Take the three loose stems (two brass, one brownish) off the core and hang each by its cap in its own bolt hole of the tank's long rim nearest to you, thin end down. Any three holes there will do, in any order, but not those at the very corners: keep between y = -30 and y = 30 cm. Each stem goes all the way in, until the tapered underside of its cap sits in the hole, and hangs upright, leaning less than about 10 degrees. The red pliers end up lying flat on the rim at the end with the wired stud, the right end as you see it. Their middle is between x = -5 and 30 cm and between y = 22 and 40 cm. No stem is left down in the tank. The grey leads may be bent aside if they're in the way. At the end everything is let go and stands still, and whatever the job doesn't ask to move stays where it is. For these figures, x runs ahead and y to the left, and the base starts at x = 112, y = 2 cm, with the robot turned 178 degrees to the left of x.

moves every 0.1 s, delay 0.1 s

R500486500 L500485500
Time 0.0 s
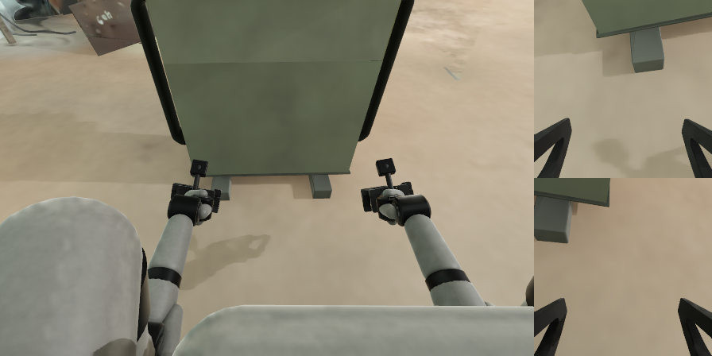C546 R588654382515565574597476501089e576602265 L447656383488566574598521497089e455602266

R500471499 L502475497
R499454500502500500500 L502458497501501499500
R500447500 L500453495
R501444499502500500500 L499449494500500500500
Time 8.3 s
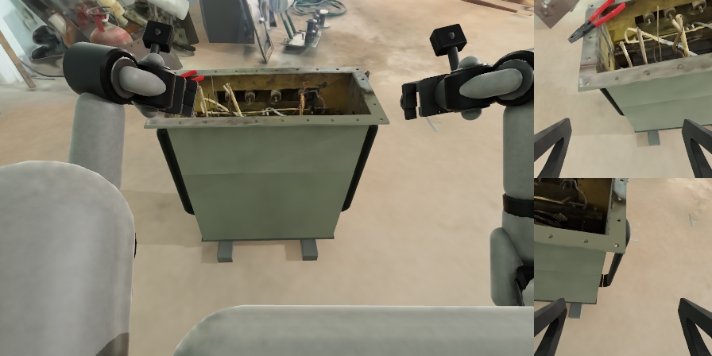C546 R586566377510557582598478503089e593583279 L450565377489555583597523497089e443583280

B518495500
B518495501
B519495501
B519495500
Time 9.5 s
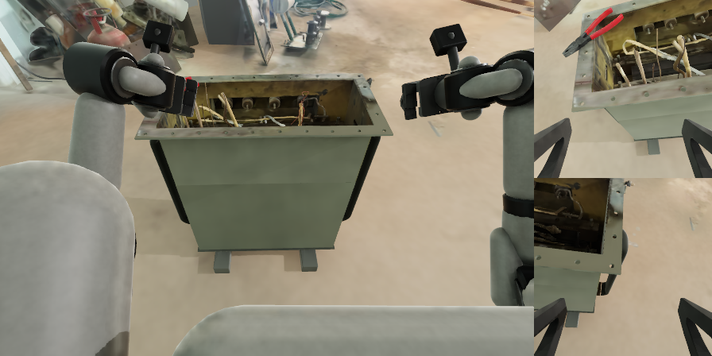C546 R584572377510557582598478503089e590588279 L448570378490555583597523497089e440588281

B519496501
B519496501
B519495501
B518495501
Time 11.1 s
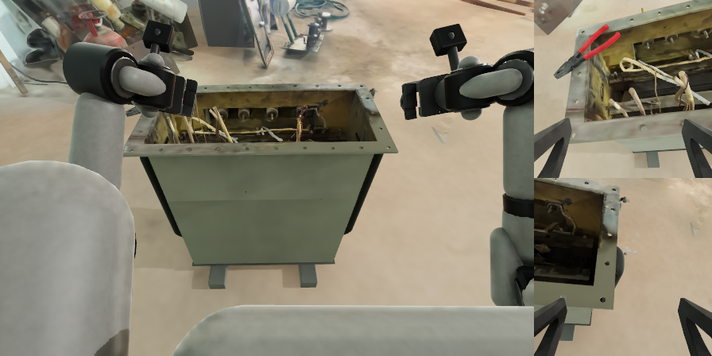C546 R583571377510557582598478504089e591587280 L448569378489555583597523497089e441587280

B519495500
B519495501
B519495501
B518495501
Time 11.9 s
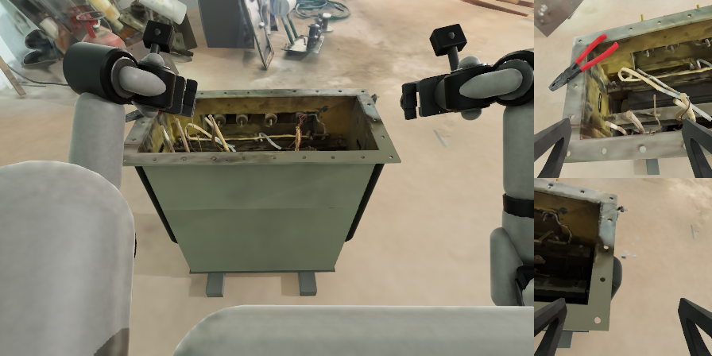C546 R583572378510557582598478503089e590589280 L448571379490555583597523497089e440589282

B519495501
B519495500
B519495500
B519496501
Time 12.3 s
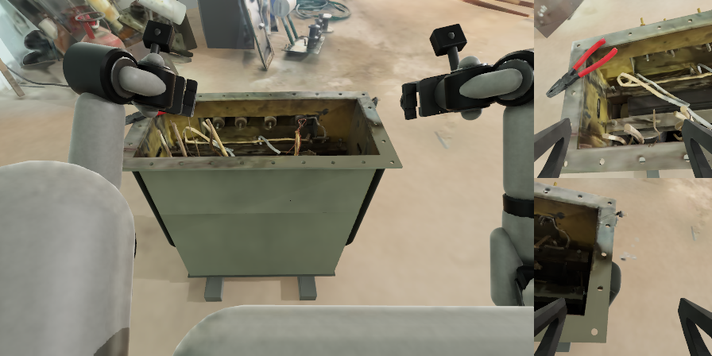C546 R586568381509557582598478504089e593584283 L450566381489555583597523498089e443584283

B519496501
B518496501
B518495501
B518495501
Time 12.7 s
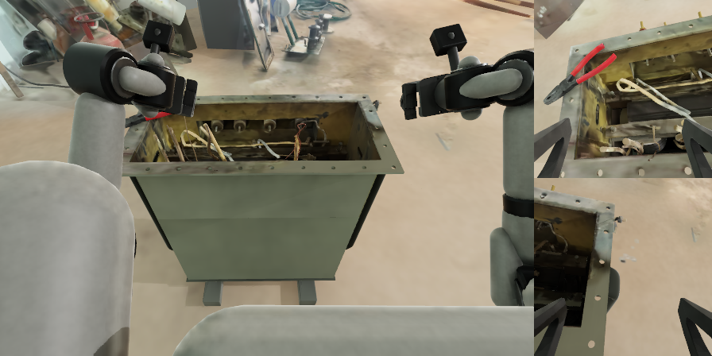C546 R583569380510557582598478503089e590585282 L448567380490555583597523497089e440585283

B519495500
B519495500
B519496501
B519496501
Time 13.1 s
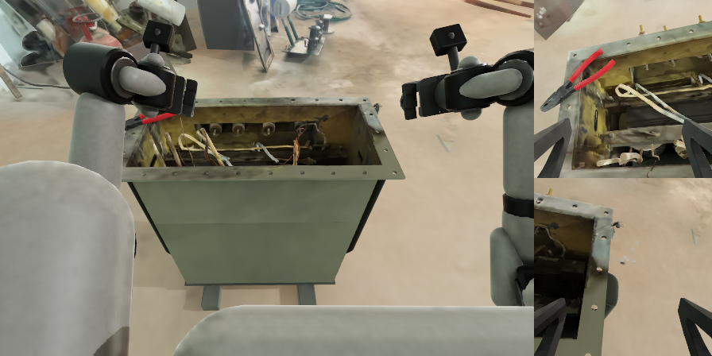C546 R583573379510557582598478503089e590589281 L447571380490555583597523497089e440589282

B518496501
B518495501
B518495501
B519495500
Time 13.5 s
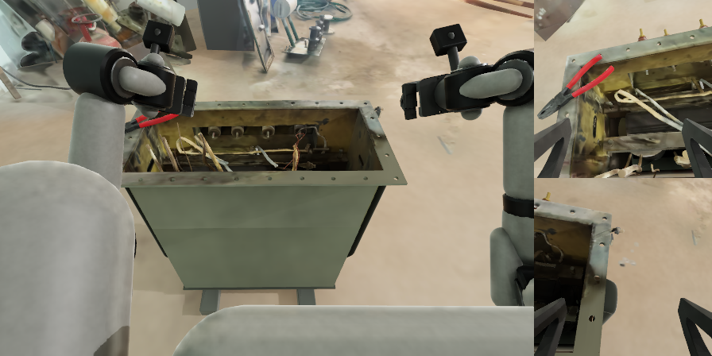C546 R581576378509557582597478504089e589593280 L445575377489555583597523498089e439593280

B519495500
B519496501
B519496501
B518496501
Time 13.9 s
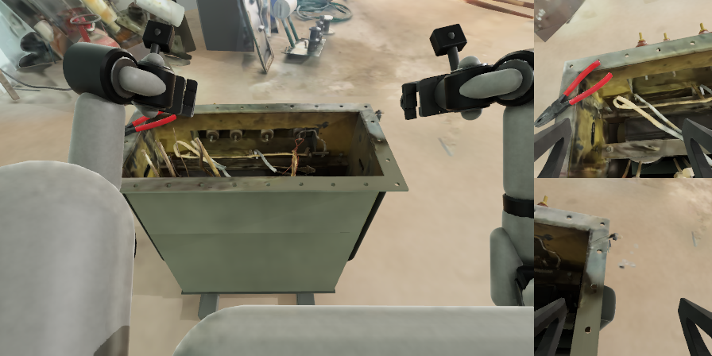C546 R584570380509557582597478504089e592587282 L448569379489555583597523498089e442587282

B518495501
B518495501
B519495500
B519495500
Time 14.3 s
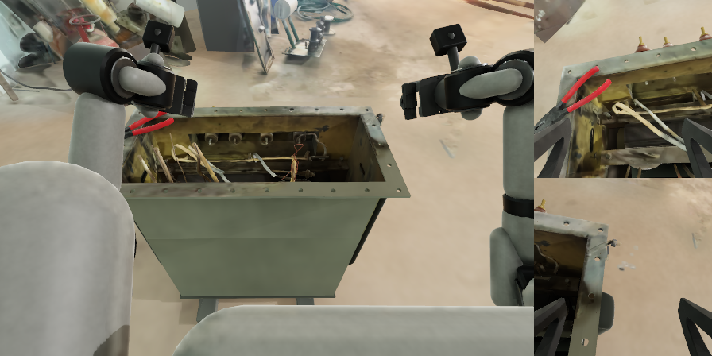C546 R581570381510557582598478503089e588586284 L446569383490555583597523497089e438586285

B519496501
B519496501
B518496501
B518495501
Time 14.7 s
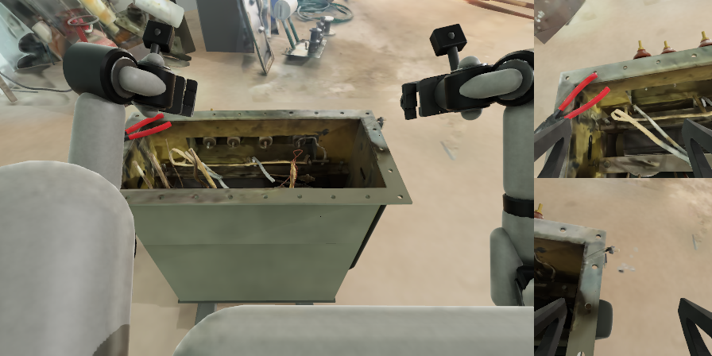C546 R581572379509557582597478504089e589589281 L445571378489555583597523498089e439589281

B518495501
B519495500
B519495500
B519496501
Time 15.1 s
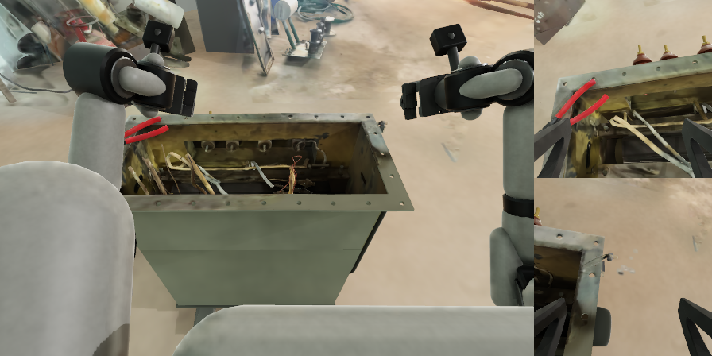C546 R585575378511557581598478502089e591592280 L450574381491555583597523496089e441592283

B519496501
B519496501
B519495501
B518495501
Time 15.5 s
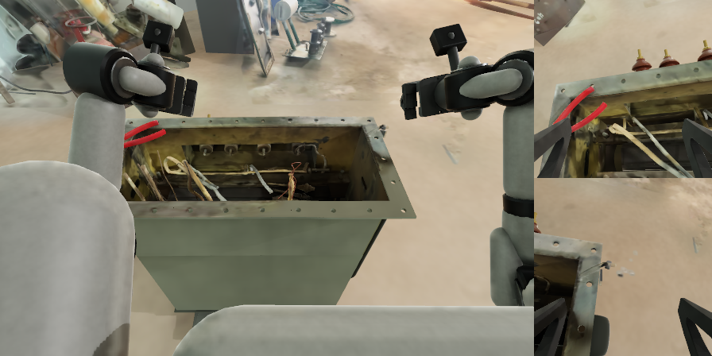C547 R583571375511557582598478503089e589588277 L447570377490555583597523496089e439588280

B518495500
B518495500
B519495501
B519495501
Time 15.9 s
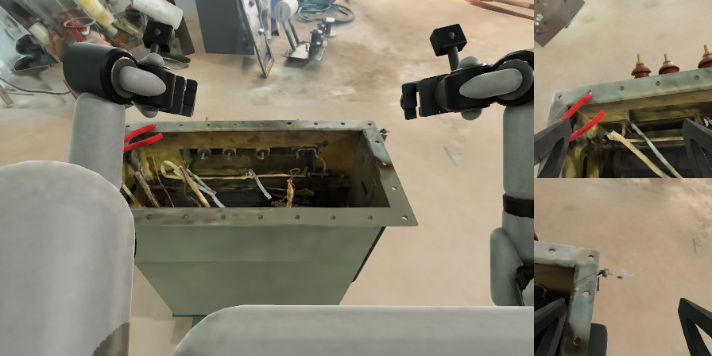C545 R581571381510557582598478503089e588587283 L445570381489555583597523497089e438587284

B519496501
B514497500
B509498500
hold
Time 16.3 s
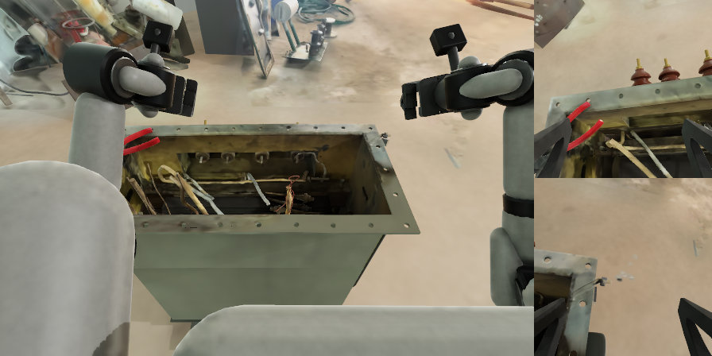C546 R584573377510557582598478503089e590589279 L448572378490555583597523497089e441589281

hold
hold
hold
R500500493501496502500 L507503499499504502460
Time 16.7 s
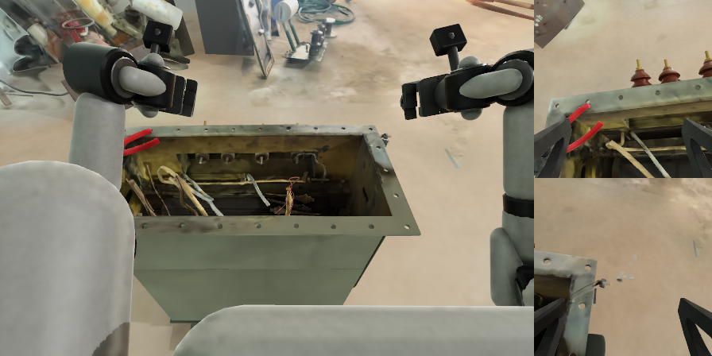C546 R584573377510557582598478503089e591589278 L448572378490555583597523497089e440589281

R501501486502491504500 L514507498496507504460
R502502477503486506500 L522510497493511506460
R502504473503484506500 L526511496492514508479
R502506471503483506500 L525509497493514509494
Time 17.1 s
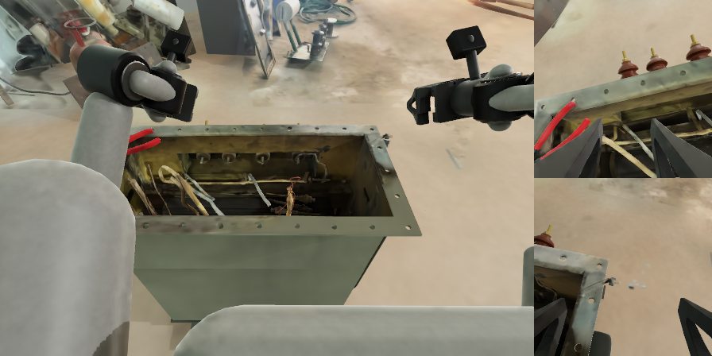C546 R585572371495553585598485515089e598590269 L456576377496561579595528484035e437586280

R500507470503482506500 L526510497492515509500
R500508469503481506500 L527510497492515509500
R499509468502481506500 L526508497492515509500e487470509
R499511468502481506500 L526508498492515509500e490466511
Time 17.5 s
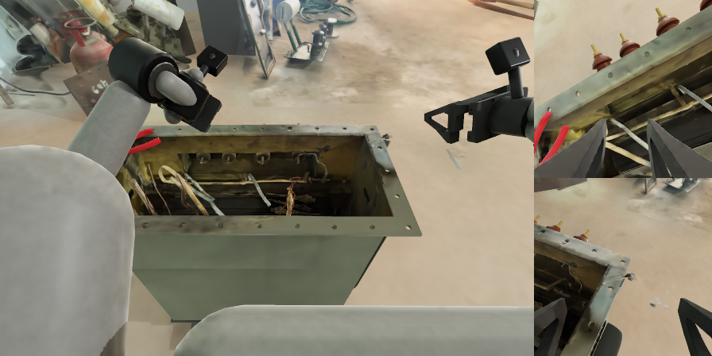C546 R586571360469544585592491538089e608587248 L468582375504570571584535460032e429575282

R499509469502481507500 L525508498492514509500
R502509469502482507500 L525507498493514509500
R504506470503483507500 L524505499494514509500
R505506470503483508500e496496471 L525505500493515509500
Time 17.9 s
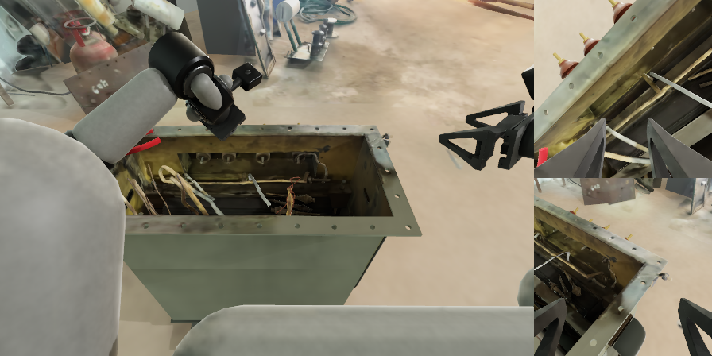C546 R585572348446536576580496560089e607588233 L478588373509579561571538440032e427564287

R506505470503483508500e497496475 L524504501493515509500e507448516
R503504470503483507500 L525502501494514509500e513451516
R502502471503483507500 L526501501494514508500
R503501476503486506500 L531502501494516508500
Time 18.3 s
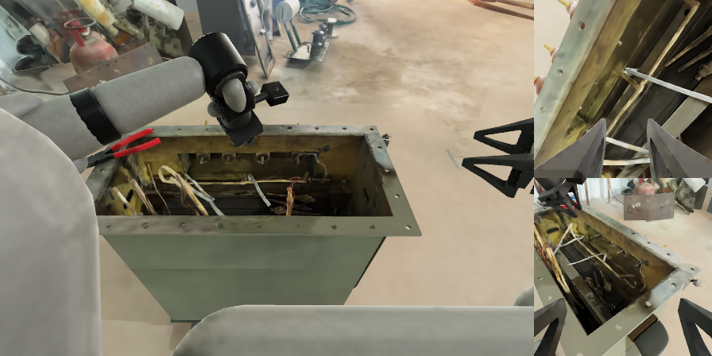C546 R586573336425526561563500578089e605588223 L488595371509588547552536423032e430545293

R503500480503489506500 L532505500493516508500
R501499489502494504500 L532505499493515508500
R501500497 L533505499493516508500
L534506499492516508500
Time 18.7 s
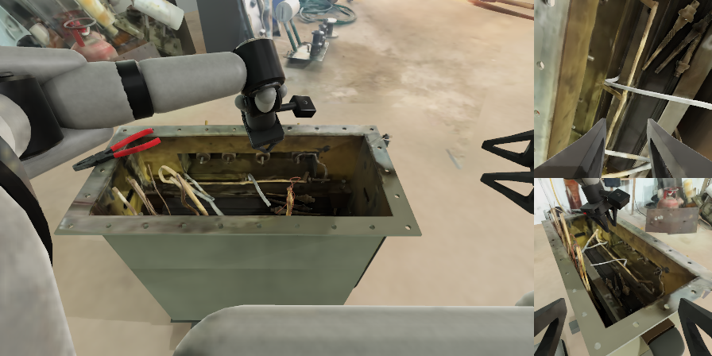C546 R588573329415519550551500586089e604588221 L501600370507594533527530408032e442534299

L533507499492516507500
L532510499493516507500
L531515498492516508500
L529522498492516508500
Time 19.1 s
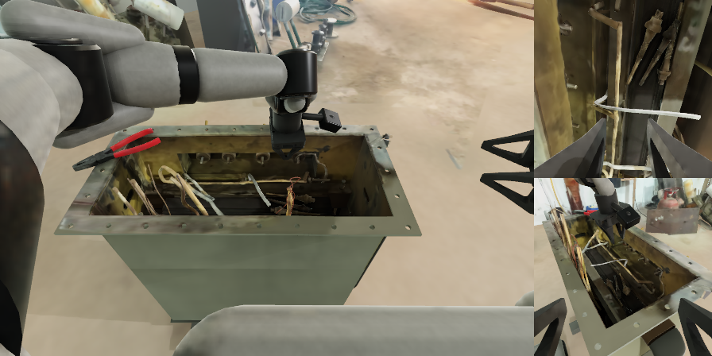C546 R588573329415518550551500586089e604588221 L511604369503598522506522403032e454528304

L528524499492515508500
Re498503503 L519516498495510505500
Re497504503 L517518498495509504500
L517527499494511505500
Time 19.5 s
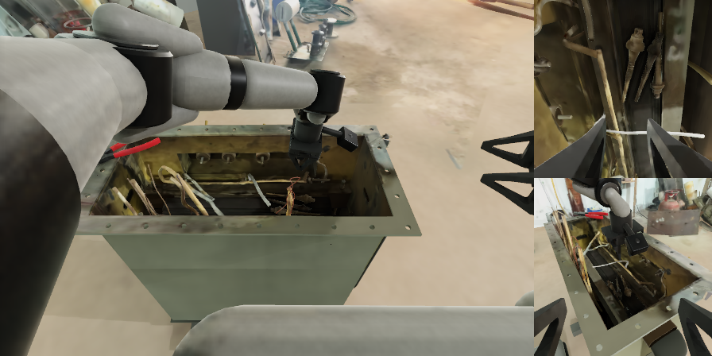C546 R588573329415517549550501586089e603589221 L521613369495599512484511402032e468530307

L513525498495508504500
L513524493495506502500
L509522497497504502500
L505523497497503502500
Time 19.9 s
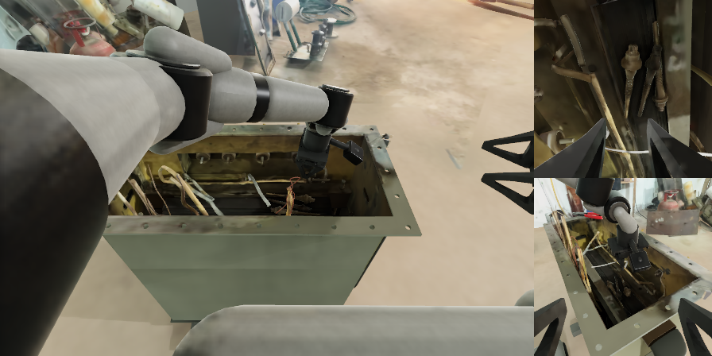C546 R588573329415517550551501586089e603589221 L525622369490599507475505403032e476534308

L505520495497503501500
L504510497
L502508497
L501509498
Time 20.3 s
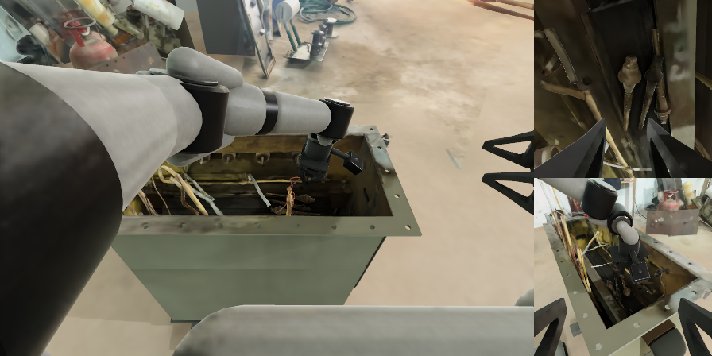C546 R588573329415517550551501586089e603589221 L527628369489599505472502404032e479539308

L501512498
L500511498
L501509498
L501509499
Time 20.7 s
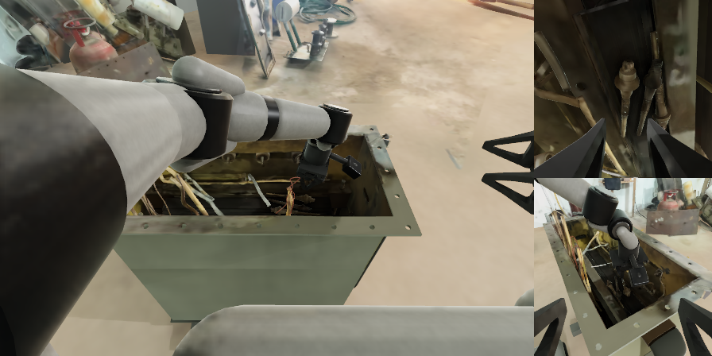C546 R588573329415517550551501586089e603589221 L526632368488599504473501404032e480541308

L501508499
L501506498
L501503499
L502501500
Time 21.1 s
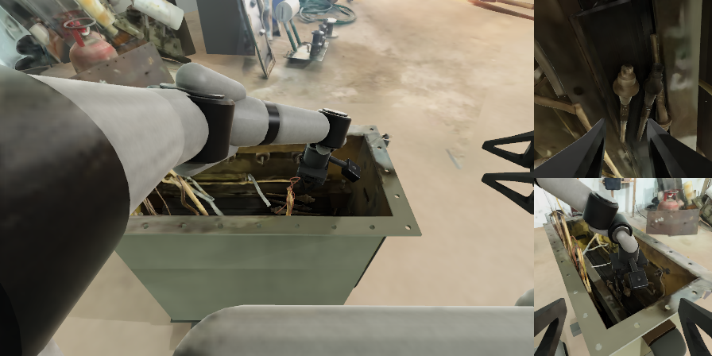C546 R588573329415517550551501586089e603589221 L526634368488599504472501404032e480542308

hold
L501501499
L501502499
hold
hold
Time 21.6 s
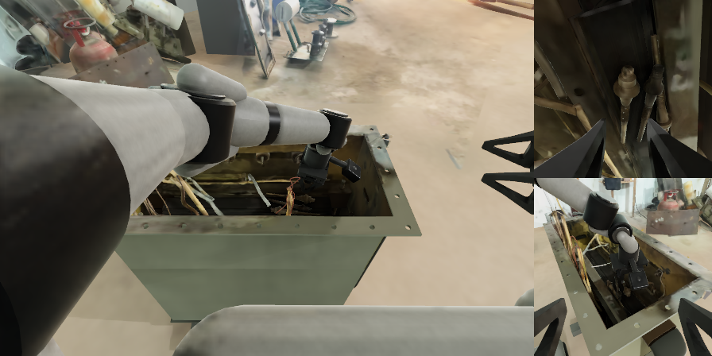C546 R588573329415517550551501586089e603589221 L527634368489599504472501404032e480542308

hold
hold
L501509500500501499500
L503517500499502498500
L502514498
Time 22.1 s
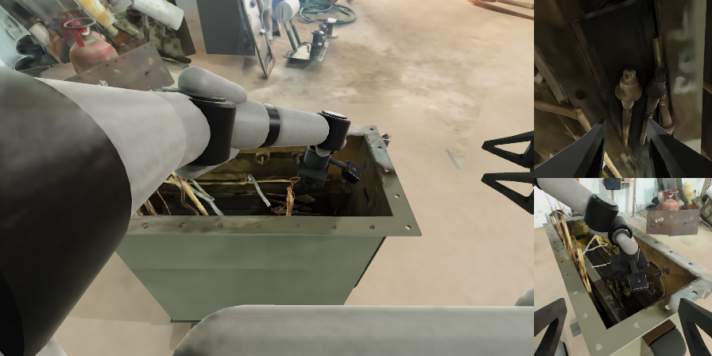C546 R588573329415517550551501586089e603589221 L527636368489599505471501404032e480543308

L503512498499500498500
L505511501500501497500
L504512500
L502509499
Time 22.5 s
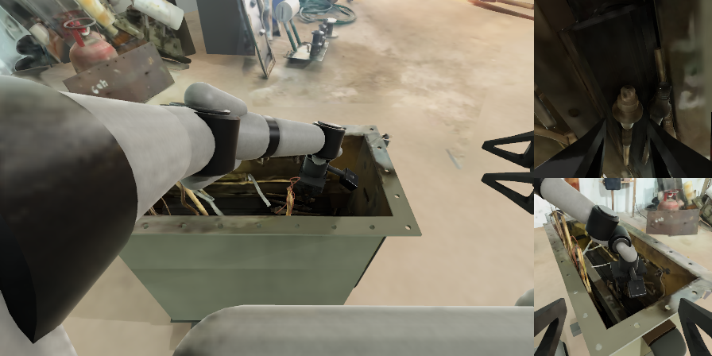C546 R588573329415517550551501586089e603589221 L527642368491600504469501405032e481547308

L503505500
L503505501
L502506501
L502504500
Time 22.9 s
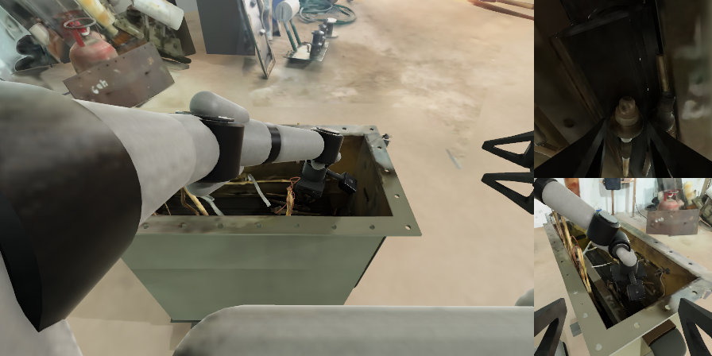C546 R588573329415517550551501586089e603589221 L528645368492600503469501405032e482549308

L502503500
L503503500
L502503500
L501502500
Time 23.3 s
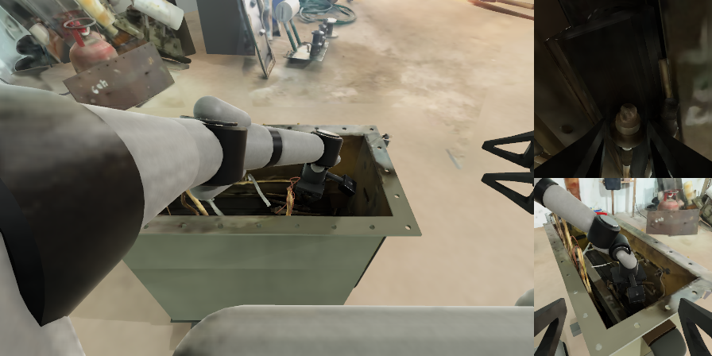C546 R588573329415517550551501586089e603589221 L528647368492600504469501405032e483551308

L501502500499500499467
L501501500499499499467
L501500500499499499474
L501500499499500499474
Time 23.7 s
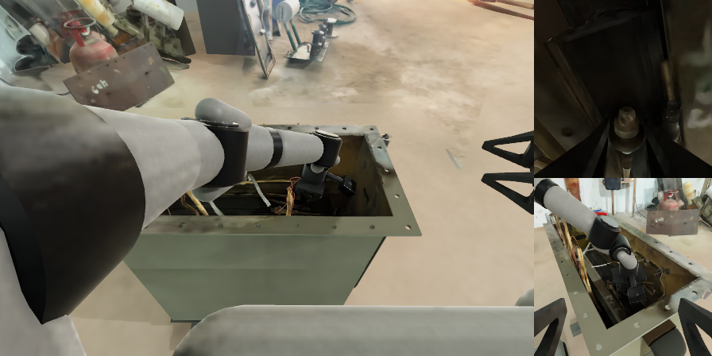C546 R588573329415517550551501586089e603589221 L528648368492600503469501405027e484551308

L501500499499500500474
hold
hold
hold
